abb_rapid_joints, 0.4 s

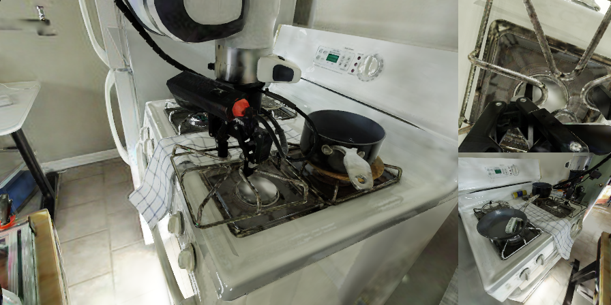R joints 8 -8 -17 -137 -4 129 -13, 469 -76 78, -2 0 -100, -11 99 0, 69. Camera 224 -375 348, 52 67 -53, 81 -59 4
MoveAbsJ [8.4,-8.4,-17.3,-136.8,-4.3,128.9,-13.1], vmax, fine, tool0;
g_MoveTo 69.0;

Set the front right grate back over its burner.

MoveAbsJ [8.2,-0.3,-18.2,-128.9,-0.7,129.6,-18.4], vmax, fine, tool0;
g_MoveTo 29.1;
